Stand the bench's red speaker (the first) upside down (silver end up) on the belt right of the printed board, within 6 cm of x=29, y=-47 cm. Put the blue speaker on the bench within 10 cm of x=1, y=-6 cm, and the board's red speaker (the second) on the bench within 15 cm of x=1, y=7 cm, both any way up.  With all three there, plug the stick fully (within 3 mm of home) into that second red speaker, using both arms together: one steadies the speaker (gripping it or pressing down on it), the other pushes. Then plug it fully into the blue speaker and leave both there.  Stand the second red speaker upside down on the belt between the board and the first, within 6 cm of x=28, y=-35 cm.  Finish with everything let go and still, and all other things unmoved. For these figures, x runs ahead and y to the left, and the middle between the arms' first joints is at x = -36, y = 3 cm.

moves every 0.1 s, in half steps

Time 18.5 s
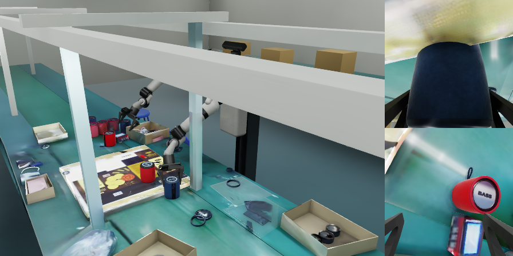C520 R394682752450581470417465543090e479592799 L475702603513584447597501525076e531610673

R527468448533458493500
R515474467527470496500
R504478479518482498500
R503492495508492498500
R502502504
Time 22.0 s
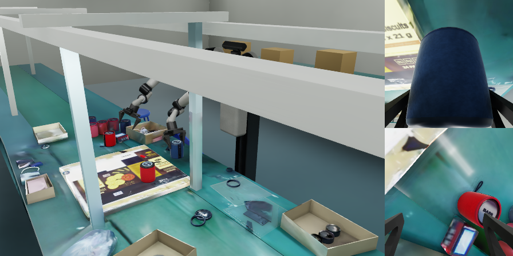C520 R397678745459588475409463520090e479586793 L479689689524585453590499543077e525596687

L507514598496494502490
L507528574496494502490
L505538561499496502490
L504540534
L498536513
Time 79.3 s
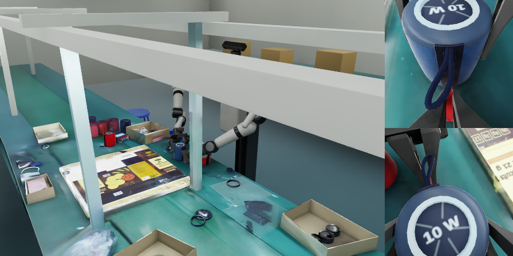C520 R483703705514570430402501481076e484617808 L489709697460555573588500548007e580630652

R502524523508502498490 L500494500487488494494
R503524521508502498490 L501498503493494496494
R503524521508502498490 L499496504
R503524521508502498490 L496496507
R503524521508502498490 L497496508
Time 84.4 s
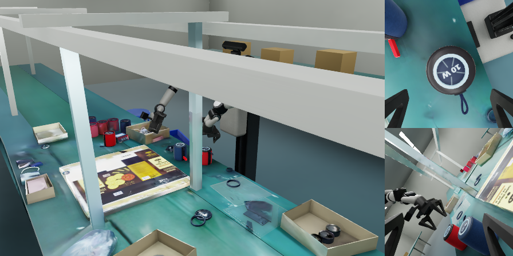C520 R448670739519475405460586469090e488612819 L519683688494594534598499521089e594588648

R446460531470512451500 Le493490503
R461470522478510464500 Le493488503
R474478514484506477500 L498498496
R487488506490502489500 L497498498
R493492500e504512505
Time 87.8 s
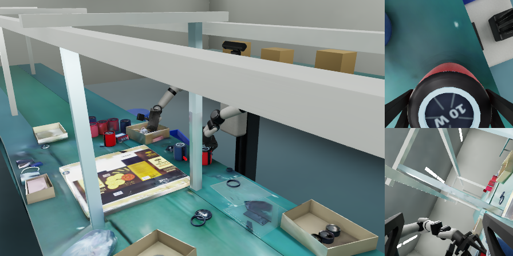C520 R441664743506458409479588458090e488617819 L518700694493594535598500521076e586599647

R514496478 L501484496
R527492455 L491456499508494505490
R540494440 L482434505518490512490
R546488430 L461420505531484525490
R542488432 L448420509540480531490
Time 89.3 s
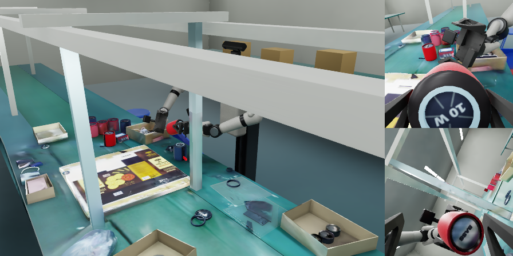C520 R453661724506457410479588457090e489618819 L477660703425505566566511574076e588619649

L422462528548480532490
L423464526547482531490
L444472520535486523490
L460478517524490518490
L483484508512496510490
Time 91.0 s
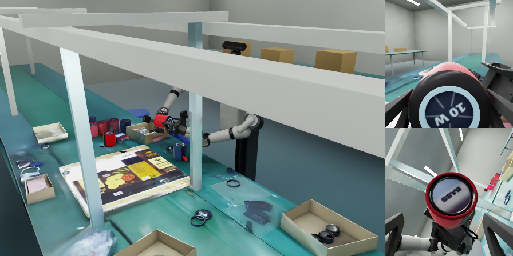C520 R453661724506458409479588458090e489618819 L463656707419472552555499584076e578641659

R506508480500502500500
R511498457500504500500
R512490438
R510476437
R504472447
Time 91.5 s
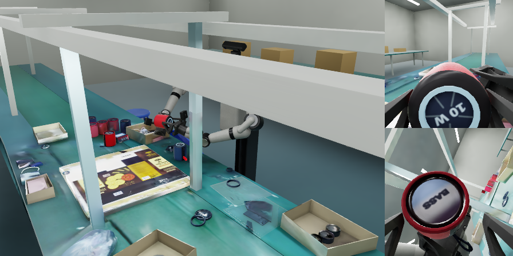C520 R455662715503460409480589460090e489621817 L463656707419472552555499584076e578641659

R500474464
R498480475
R499488487497500501473
R498490492497500501473
R497492493497500501484 L501496506
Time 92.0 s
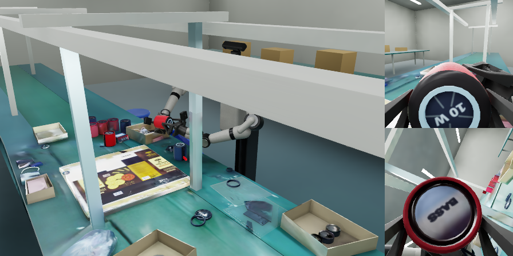C520 R455660711503459409480589459076e488622816 L463656706419472551554498584076e578641659

R499492494497500501487 L501494506
R499492494497500501487 L501494506
R499492494497500501487 L501494506
R499492494 L501494506
R499492494 L499494504
R498492496 L499496504
R498494496 L501494506
R498494496 L501494506
R499492494 L499496504
R499492494 L499496504499500502515
R499494494 L499496504499500502515
R498494496 L501496506500500500513
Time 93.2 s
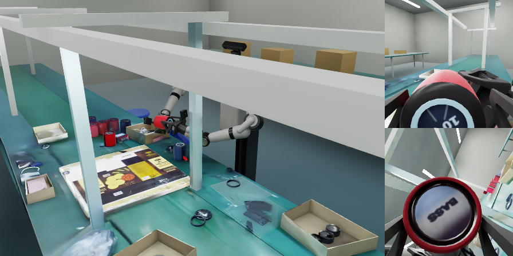C520 R455660710503458409480589459076e488622816 L463654707420470552554499584088e578641659

R497494498 L501514496
R498494499 L500514493
R498494499 L501512496
L499508497
L499506497
L501504498
L510506492
L519510486
R486502507503502502490 L542518468
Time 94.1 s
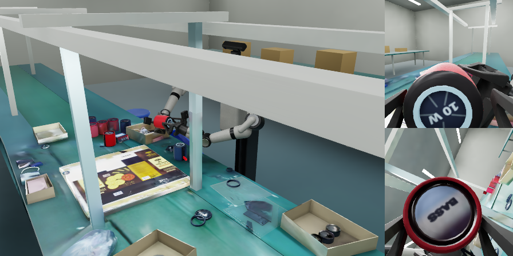C520 R455659710503458409480589459076e488621816 L465655705419472552554500584090e580640658

R476506515505502503490 L559516457
R446512527517508511490 L566520440
R428518534531514518490 L564518432
R415526538546520525490 L546506444
R411528537551524528490 L530502458
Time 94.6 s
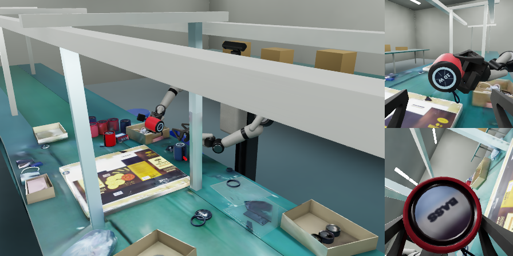C520 R440664716496481402465592484076e487616817 L479660692419473552554499584090e590634654

R411530537551524531490 L513496477
R413530534551524531490 L504494491
R411530533552524530490 L499496497
R411530533552524530490 L499494497
R411532533551524531490 L499494497
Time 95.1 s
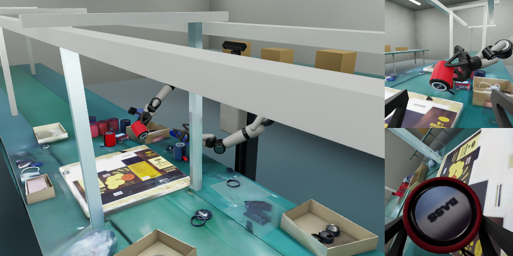C520 R418673725473524407444575535076e485609817 L480659691419472552554499584090e591633653

R410534532551524531490 L499494497
R415536523551524528490 L499496497
R415534521550524530490
R415534521550524530490
R415540523551524531490
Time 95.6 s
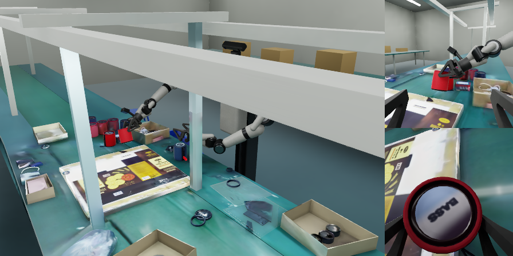C520 R396684734445552434442533575076e481613809 L480659691419472552554499584090e591633653

R427542519548522529490
R438542514546520525490
R458544506532514516490
R471544500521510511490
R486540500510504507490
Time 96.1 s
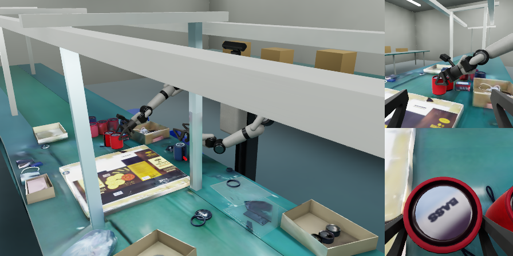C520 R384694737429557458450501587076e478620796 L480659691419472552554499584090e591633653

R493538500
R499532502
R498526506
R501520503
R503518499
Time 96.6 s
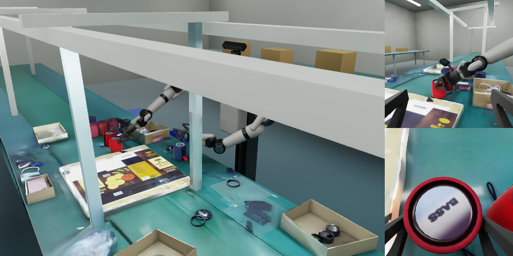C520 R382700737428556460451499587076e478624791 L480659691419471552554499584090e591633653

R506516499
R504512501
R503508502
R504508501
R505510503
R505510503
R503506502
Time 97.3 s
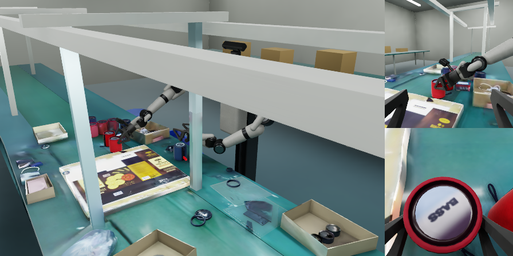C520 R382700737427556460451499587076e478625791 L480659691419472552554499584090e591633653

R502504501
R503506502501500498515
R503504502501500498515
R502504501501500498513
R501504503
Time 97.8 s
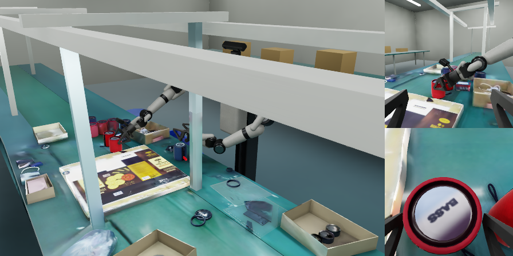C520 R382700737427556460451499587090e478625791 L480659691419472552554499584090e591633653

hold
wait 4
R505496503
R509494504
R519486510
R525482524
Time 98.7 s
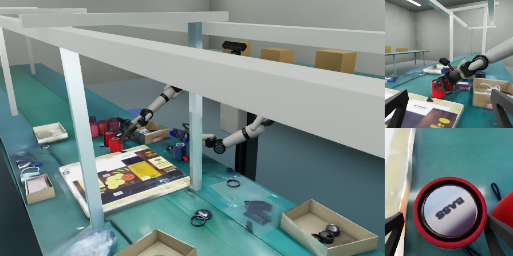C520 R385698736428556458450500586090e479623794 L480659691419472552554499584090e591633653

R529478529
R531474530
R532468531
R533466534
R533454534
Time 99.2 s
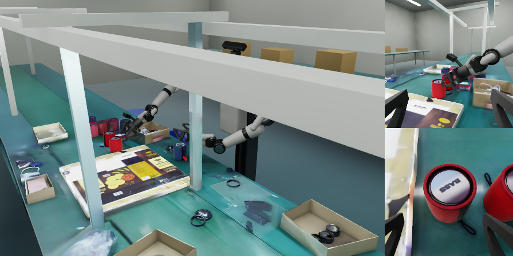C520 R394692742429557459449500586090e481615805 L480659691419472552554499584090e591633653

R532444531
R521448526
R507452519
R502474511
R503490507e499482497
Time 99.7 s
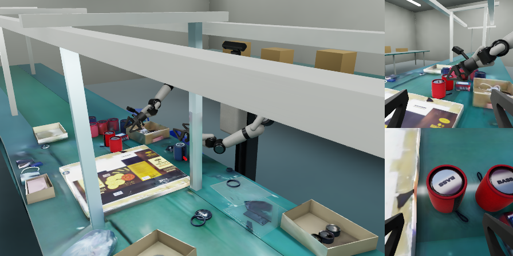C520 R399684745429557459450499586090e483607812 L480659691419472552554499584090e591633653

R499496504e499488494
R495492504
R494488498
R494488498
R496494499
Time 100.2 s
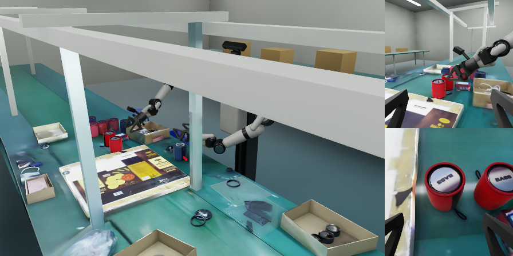C520 R399684747429557460450499587090e482606812 L480659691419471552554499584090e591633653

R497496501
hold
hold
hold
hold
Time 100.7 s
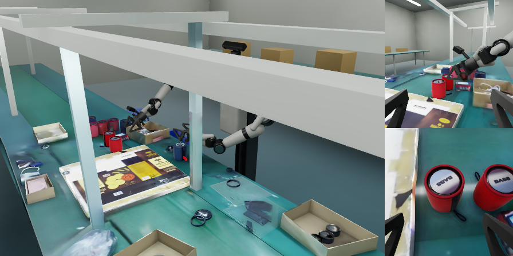C520 R399684746428557460450499587090e482606812 L480659691419471552554499584090e591633653

hold
hold
hold
hold
hold
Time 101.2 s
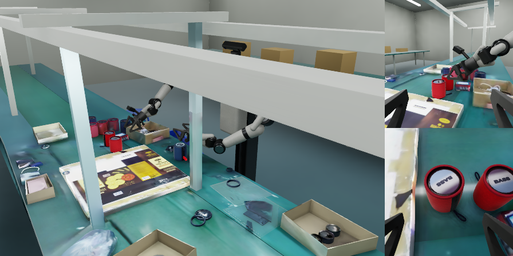C520 R399684746428557460451499587090e482606812 L480659691419471552554499584090e591633653

hold
hold
hold
hold
hold
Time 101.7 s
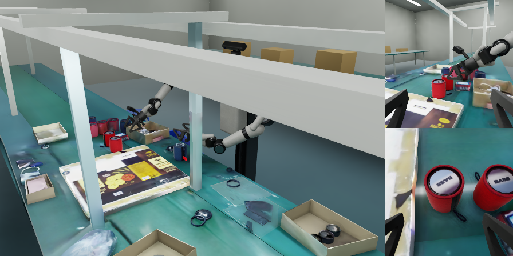C520 R399684746428557460451499587090e482606812 L480659691419471552554499584090e591633653

done
